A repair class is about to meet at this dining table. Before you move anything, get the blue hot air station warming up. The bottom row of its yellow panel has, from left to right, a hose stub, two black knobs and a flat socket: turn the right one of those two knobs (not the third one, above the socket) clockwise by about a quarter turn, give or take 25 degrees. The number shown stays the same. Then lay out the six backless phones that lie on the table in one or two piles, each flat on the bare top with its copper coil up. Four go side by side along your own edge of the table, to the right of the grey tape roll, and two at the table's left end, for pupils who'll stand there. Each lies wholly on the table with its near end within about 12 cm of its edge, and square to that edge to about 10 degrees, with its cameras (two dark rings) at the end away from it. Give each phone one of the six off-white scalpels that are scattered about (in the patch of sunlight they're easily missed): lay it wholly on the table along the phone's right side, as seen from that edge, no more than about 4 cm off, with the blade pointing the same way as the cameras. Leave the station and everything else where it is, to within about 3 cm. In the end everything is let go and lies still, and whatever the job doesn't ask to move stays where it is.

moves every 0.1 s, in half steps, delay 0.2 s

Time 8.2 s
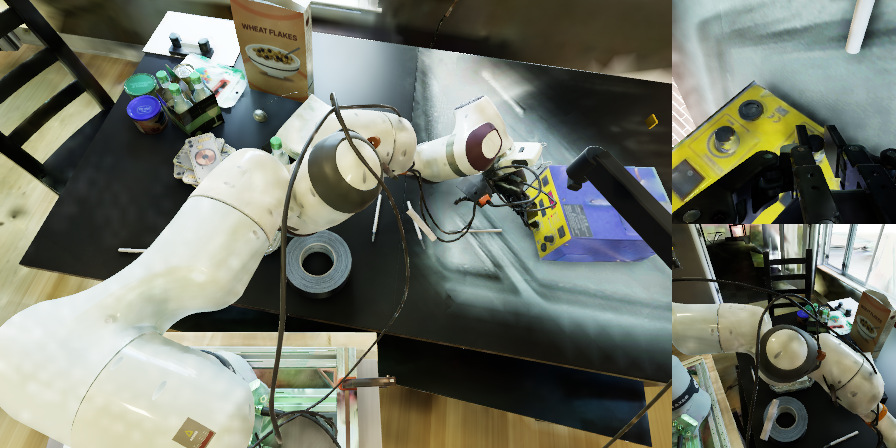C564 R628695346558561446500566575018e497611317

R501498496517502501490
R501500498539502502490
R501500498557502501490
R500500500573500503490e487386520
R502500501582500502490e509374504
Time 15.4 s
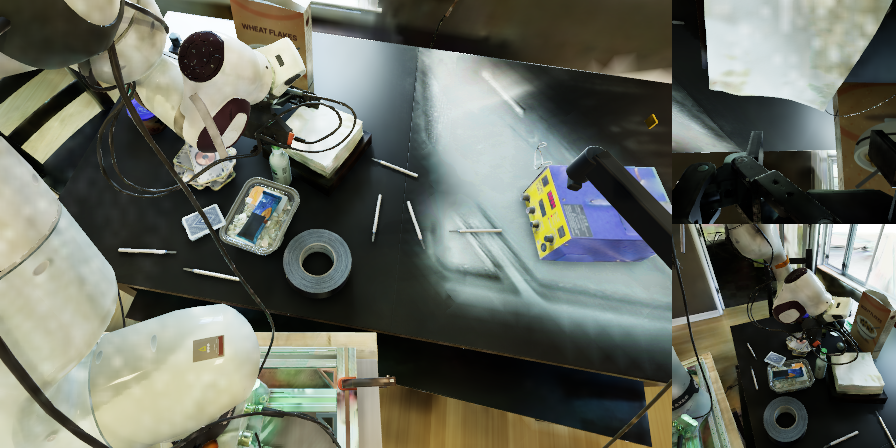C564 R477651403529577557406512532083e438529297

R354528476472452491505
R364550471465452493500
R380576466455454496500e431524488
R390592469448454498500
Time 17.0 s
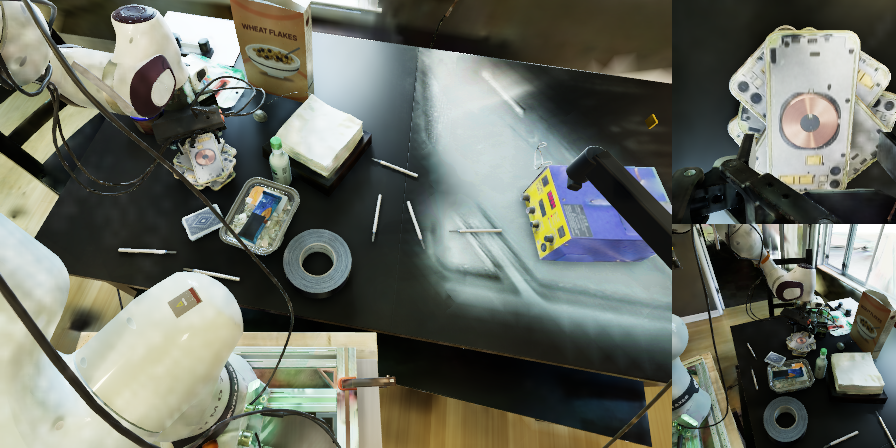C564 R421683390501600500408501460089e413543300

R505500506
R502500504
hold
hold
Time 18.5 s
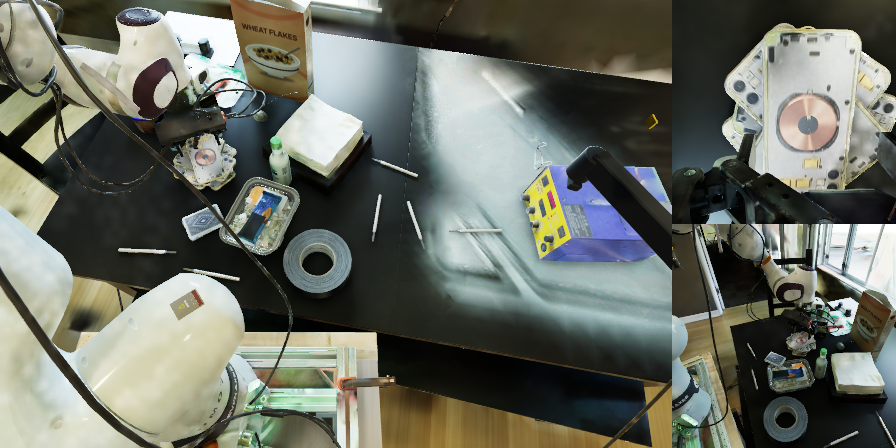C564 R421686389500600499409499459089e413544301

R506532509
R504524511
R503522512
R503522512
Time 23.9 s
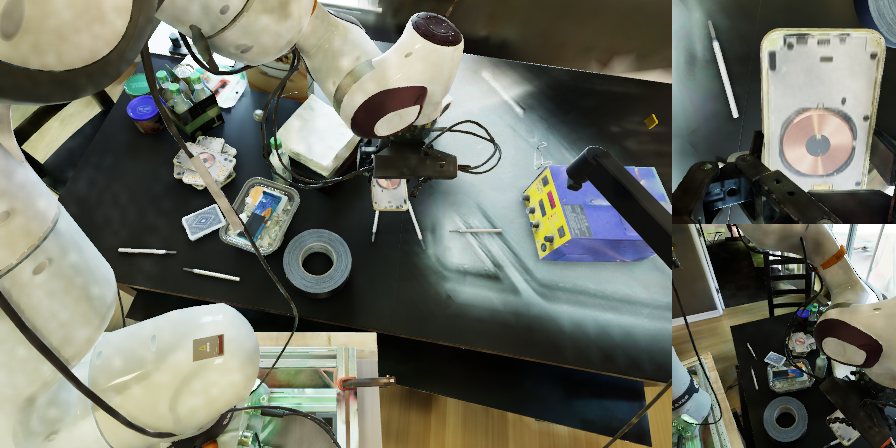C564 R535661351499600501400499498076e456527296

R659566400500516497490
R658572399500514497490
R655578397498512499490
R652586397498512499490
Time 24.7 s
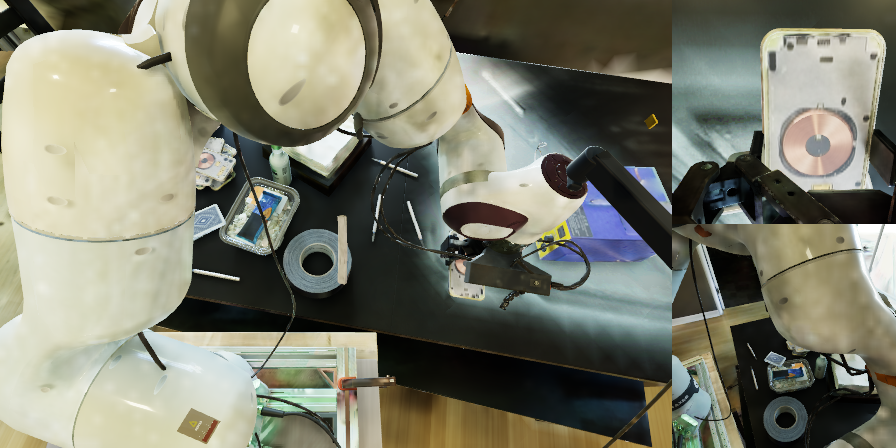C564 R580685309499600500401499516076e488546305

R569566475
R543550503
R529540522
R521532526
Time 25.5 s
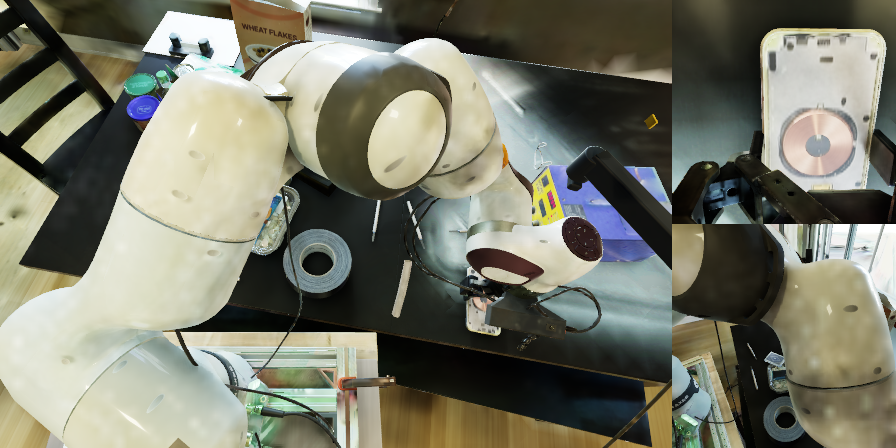C564 R590702300499600499402499517076e502561307

R519500515
R517496513
R516496515
R516496515
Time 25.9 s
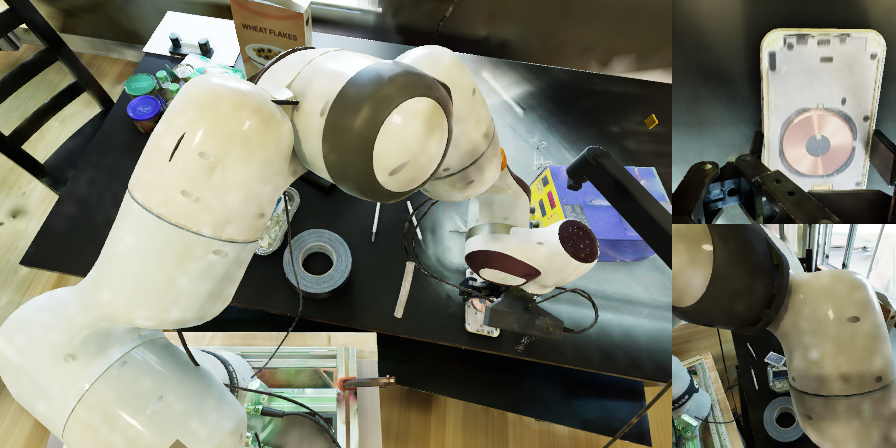C564 R590704300499600499402499517076e502562307

R513496513
R508498509
R503500502
hold
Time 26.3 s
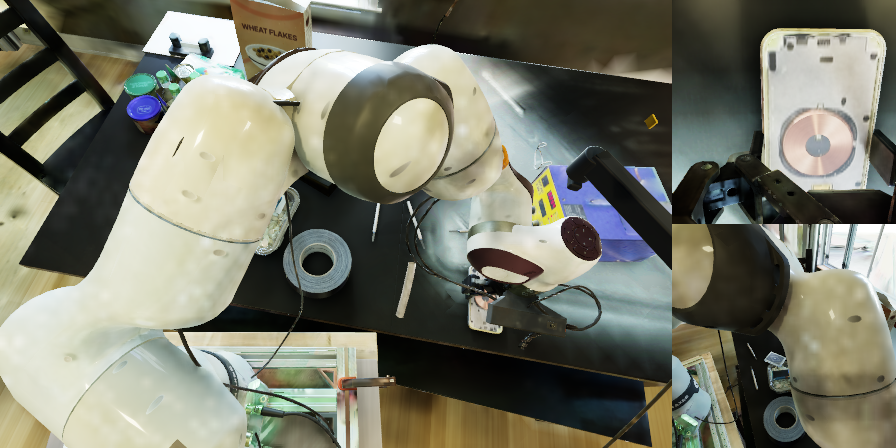C564 R592703302500600500401500517076e502562307

hold
hold
hold
hold
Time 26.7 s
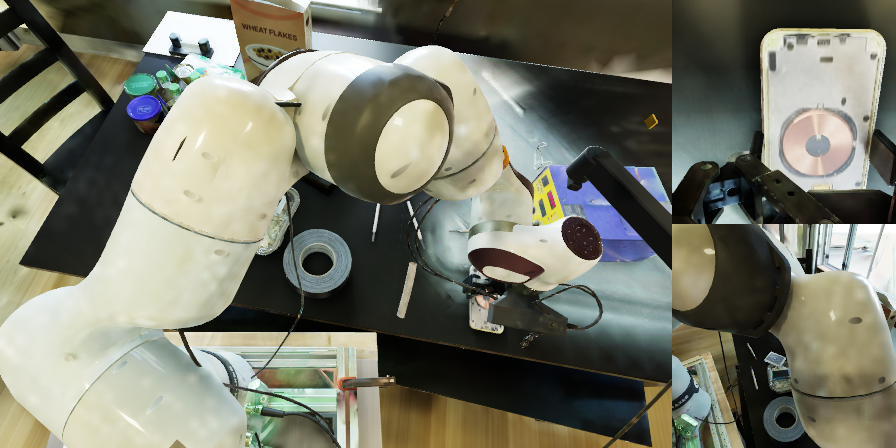C564 R593703302500600500401500517076e503563307

hold
R498498503500500500514
R498498503500500500513
R498498503500500500513
R497498500500500500507
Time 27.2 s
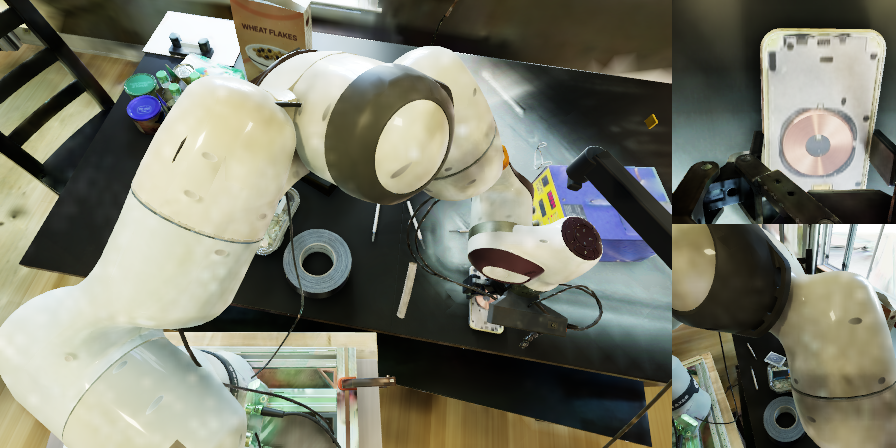C564 R593703302500600500401500517082e503563307

R496500499
R496500499
R496500499
R496500499
R496500499
R496500499
R496500499
R492478501
R490456503
R465414523
R437376543
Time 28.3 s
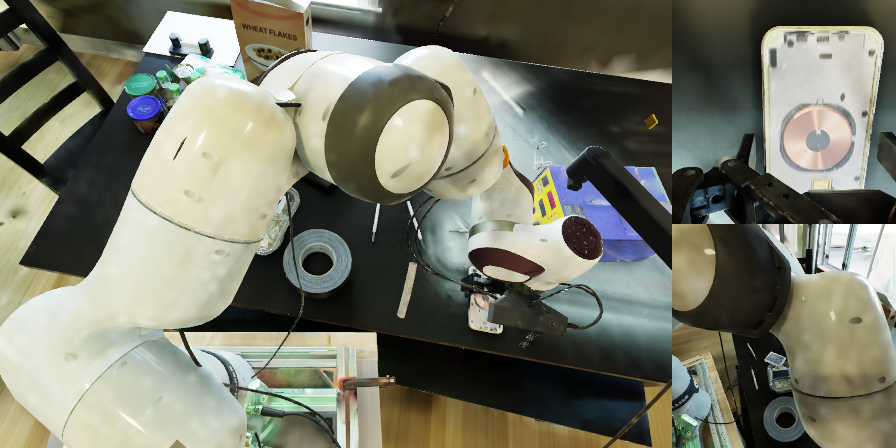C564 R593703302500600500401500517089e502562307

R394364570
R361366590
R335388600499494504500
R324406602498488503500
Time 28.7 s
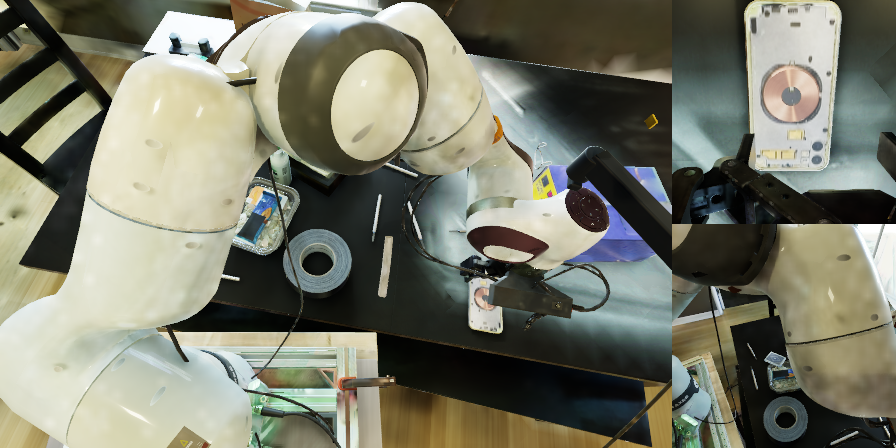C564 R588689310501600500401501516089e493553308

R325420597498480503500
R330426594497474500500
R338428593498468499500
R343428594500466497500
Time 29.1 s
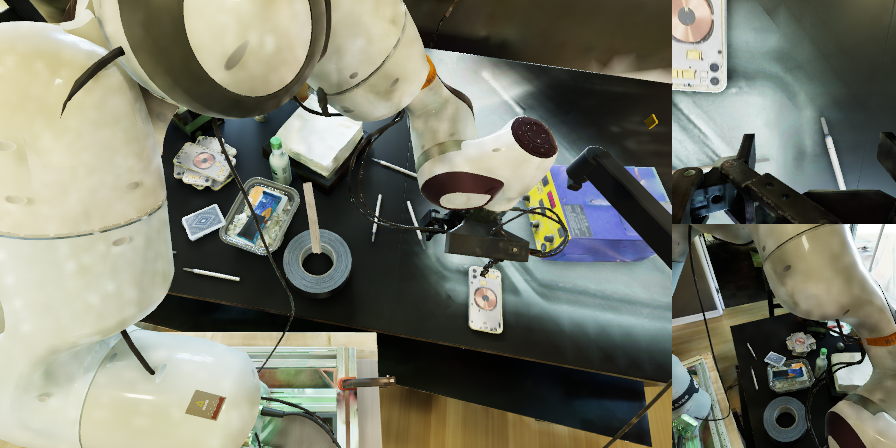C564 R563676329499600500400499508089e473539307

R347430594501462496500
R349430596501460496500
R349432598502456497500
R349434598502456497500
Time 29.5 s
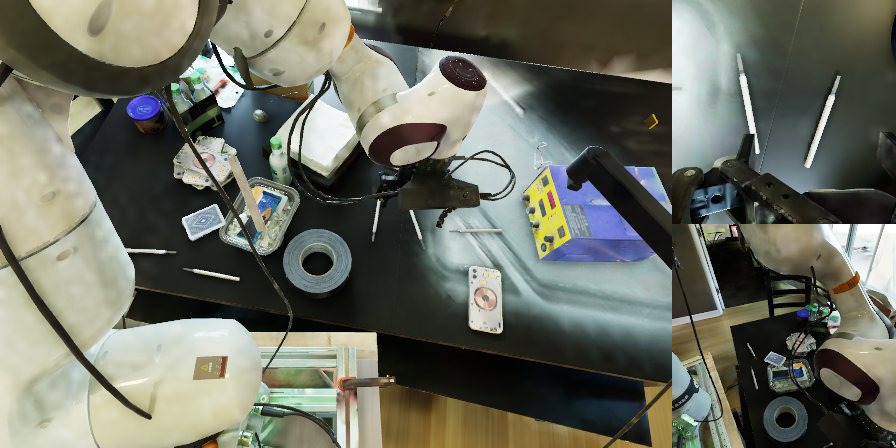C564 R539668346498600499401498488089e459530300

R350438597502454497500
R349440596501452498500
R347444592501452498500
R347448594501452498500
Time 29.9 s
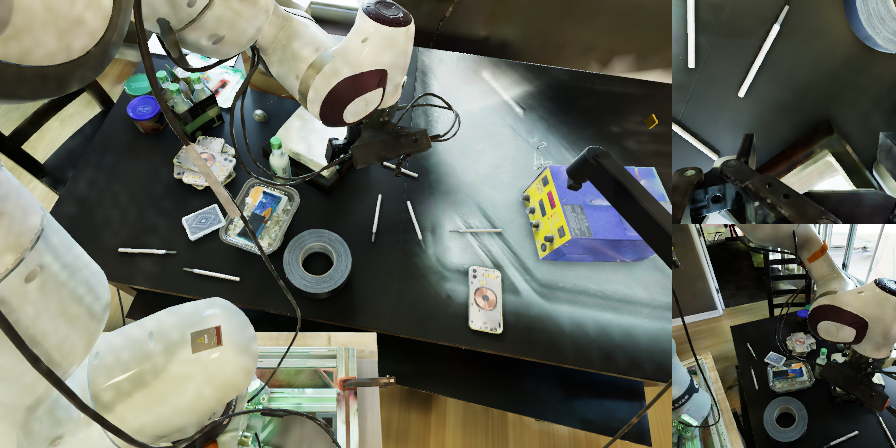C564 R514660363499600500407499464089e451524293

R344454595500452497500
R343460596500452497500
R341476590498452496500
R338490583499452494500
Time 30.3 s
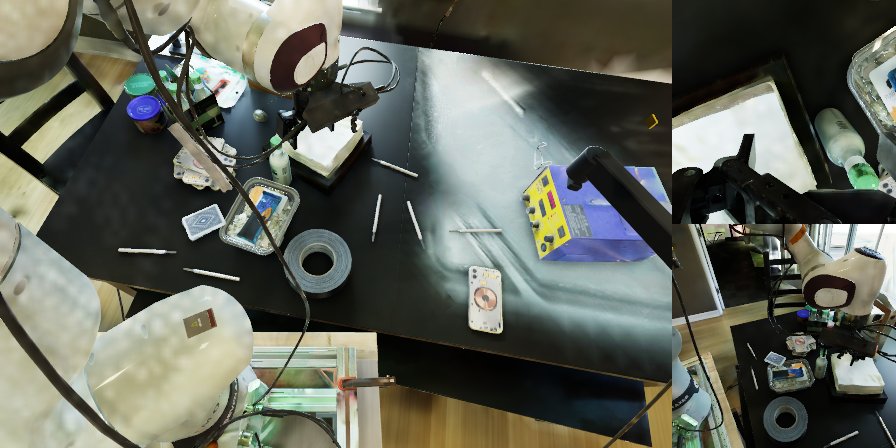C564 R488654377498600501419499441089e446522288

R339520568498452493500
R343546556497452490500
R350578541497456490500
R354602532499458492500
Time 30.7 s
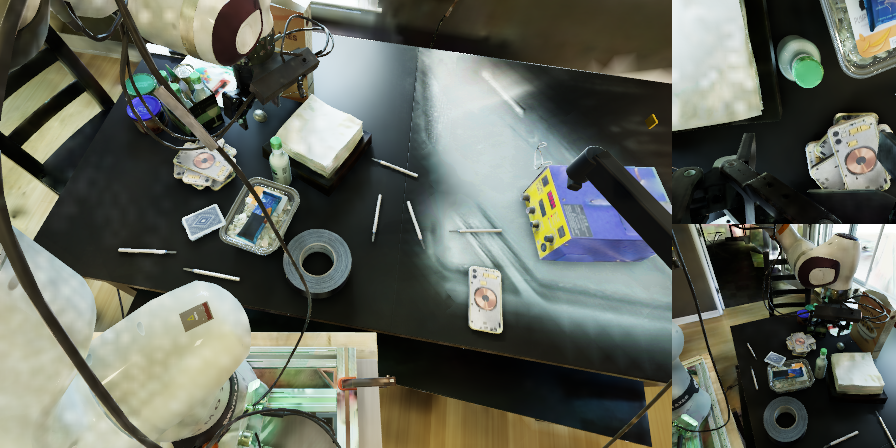C564 R460652387496600501435498424089e439524289

R367624522502462491500
R376636513503466492500
R399630511503472492500
R414618510503478492500
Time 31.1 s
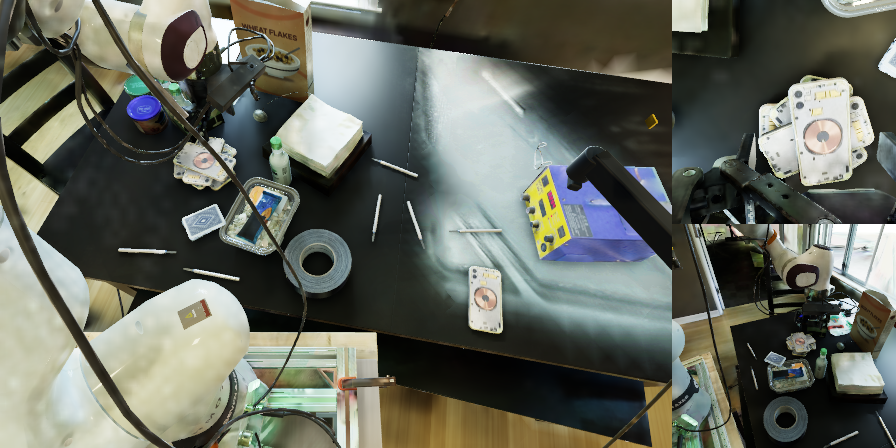C564 R435666388497600498453497412089e430530295

R447588517505486494500
R469562521505492496500e474544533
R491534526505496496500
R501516526
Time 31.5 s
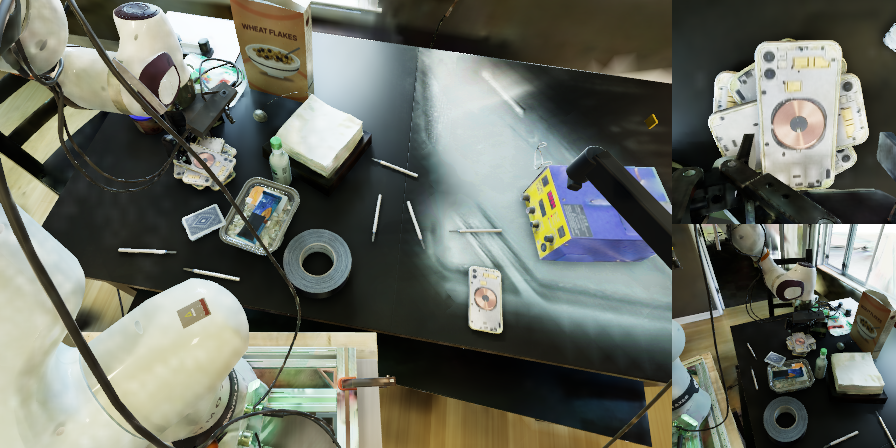C564 R420683386499600498462498407089e421538300

R506506525
R507504523
R506506522
R505506516
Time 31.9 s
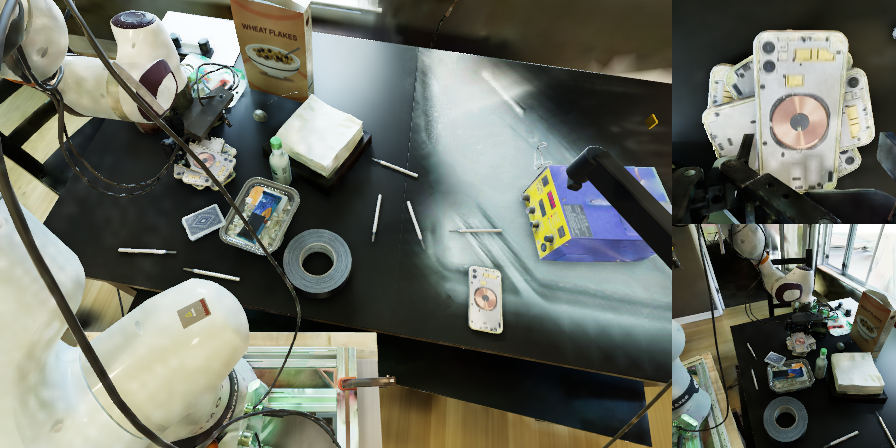C564 R420684387500600498463498407089e420540302

R503508512
R501506506
R500504503
hold
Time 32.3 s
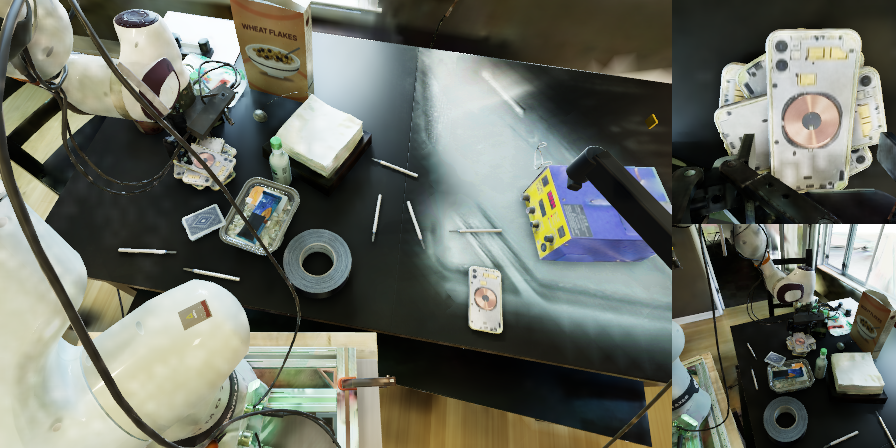C564 R420685389500600500463500407089e420540303

hold
hold
R501496498
R502498497
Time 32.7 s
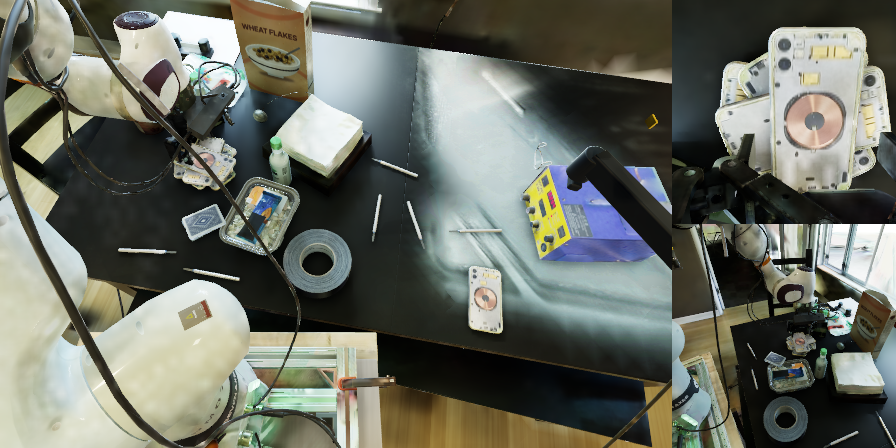C564 R420686389500600500463500407089e420541303

R502498497
R502498497
R502498497
R502498497
R501510496
R502524494
R502536494
R502542494
R501542496
R498536499
R494532501
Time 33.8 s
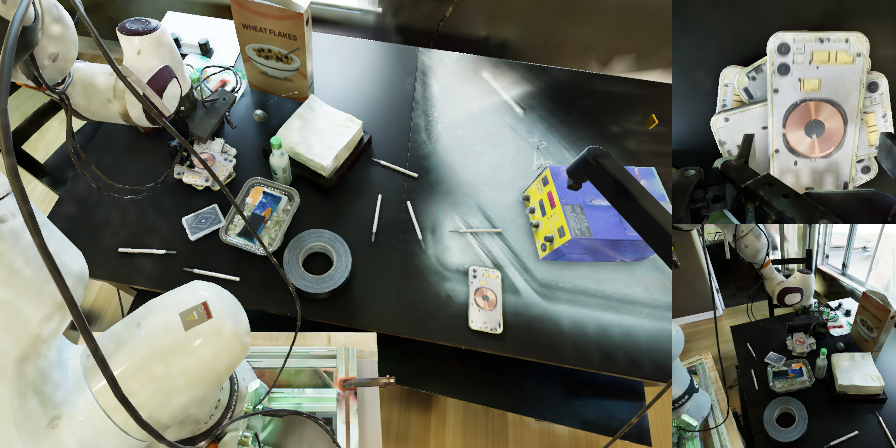C564 R421689388501600500464500407089e419543304

R493522502
R492522504
R492522507
R492524507
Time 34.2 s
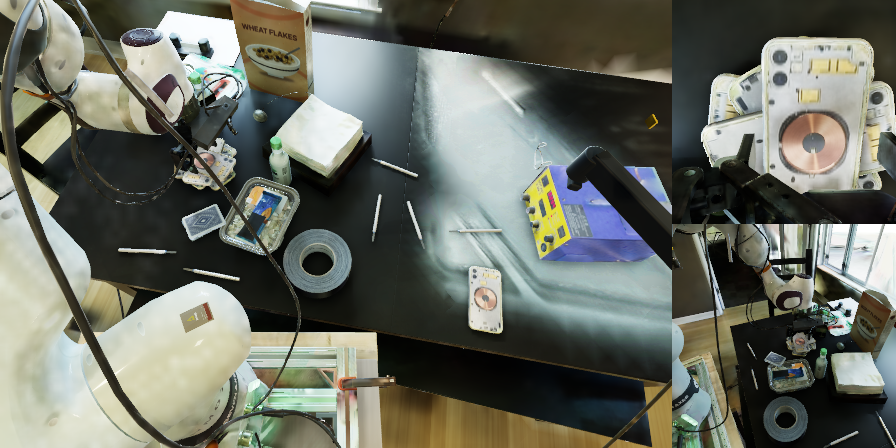C564 R421693387502600499464500407089e419545306

R494520508
R494516508
R491512508
R491508508
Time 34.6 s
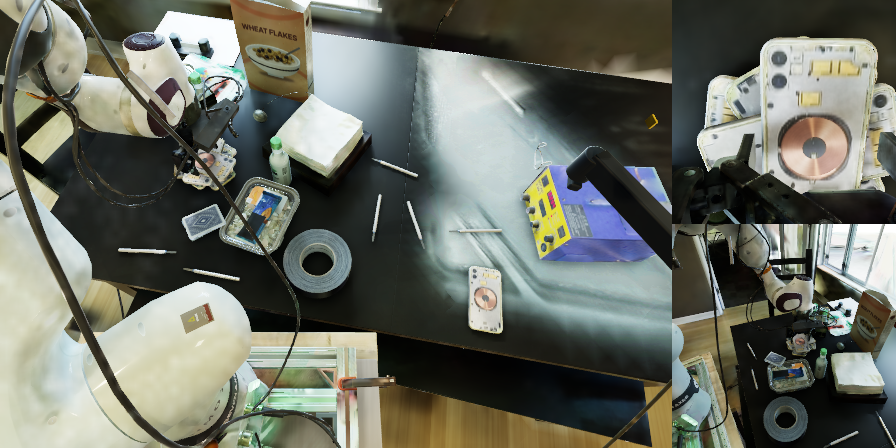C564 R421694387502600499464500407089e419546307

R492508507
R496506505
R499504502
hold
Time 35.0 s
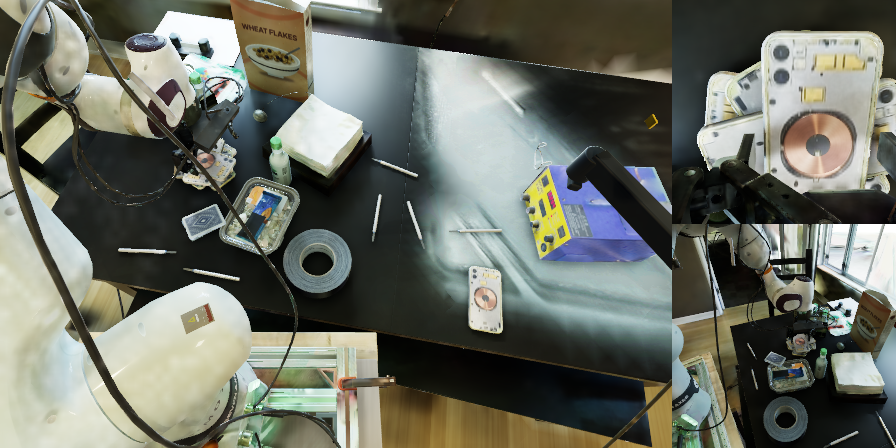C564 R420695388501600500463500407089e418547307

hold
hold
hold
R498498499500498500460
R498498499500498500460
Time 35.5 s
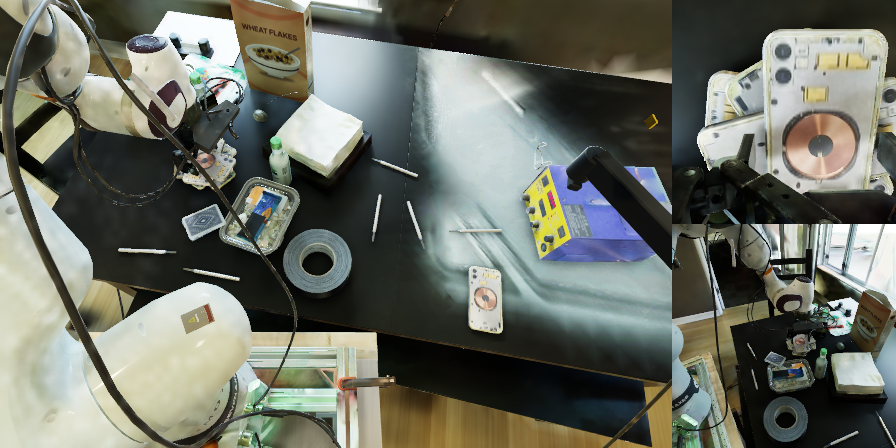C564 R420696388501600500463500407089e418547308

R500498497500498500460
R501494496500500500460
R501494496500500500460
R501494496500500500460
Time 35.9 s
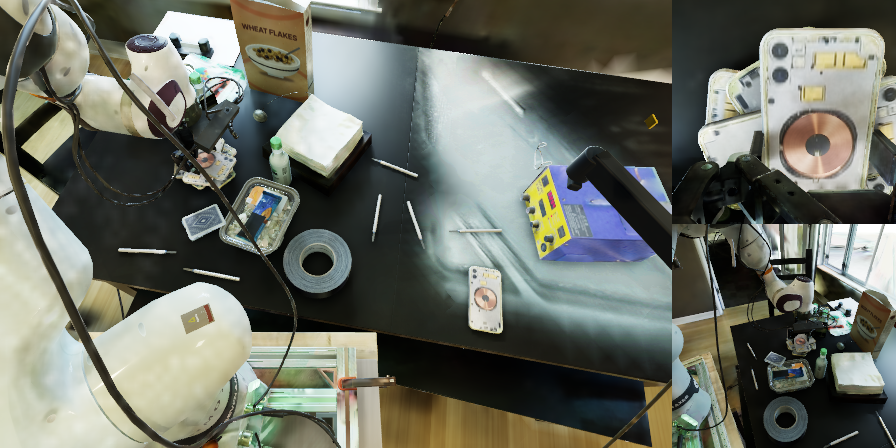C564 R420696389500600500464500407076e418547308

R501494496
R501494496
R501494496
R501494496
R500476493
R499458492
R478432476500498500490
R456410456498494499490
R414420431496490499490
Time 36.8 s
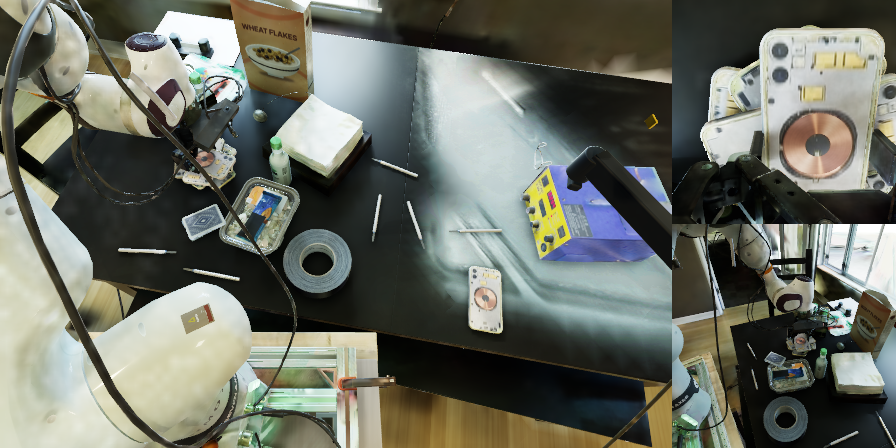C564 R420693389500600501464501407076e418545306

R383440413496490499490
R365466404496490499490
R363486403495490496490
R367498408496490495490
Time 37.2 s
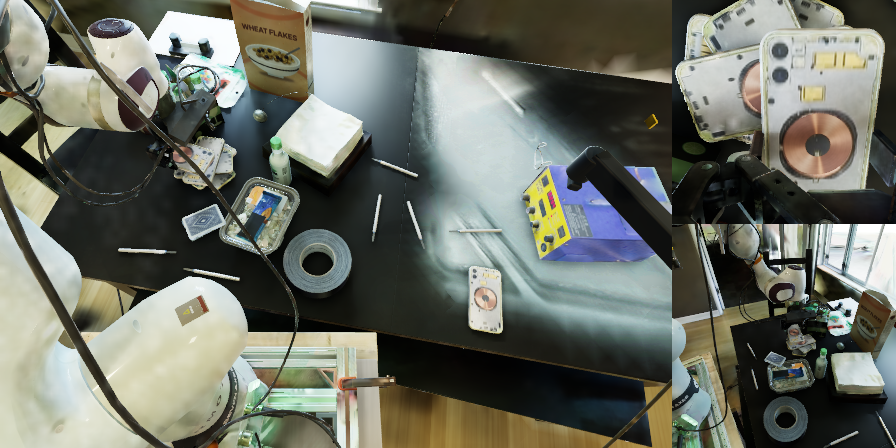C564 R404684382498600501470500405076e415539298

R368502416499490494490
R370504423499490494490
R372508427501490496490
R399532445501492496490
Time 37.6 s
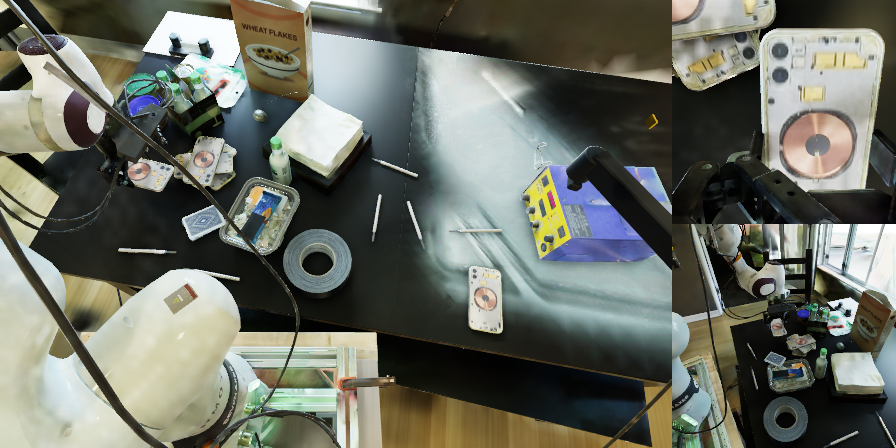C564 R384685370498600499476499403076e410538291

R421556465504492495490
R459566488504494495490
R484568508502498494490
R496564515
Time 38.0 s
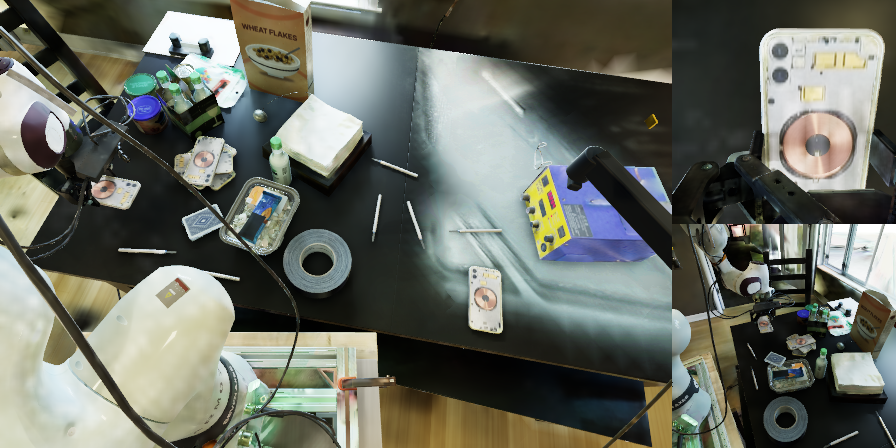C564 R367689358498600499483499401076e404540287

R497556518
R494548518
R491542516
R490534513
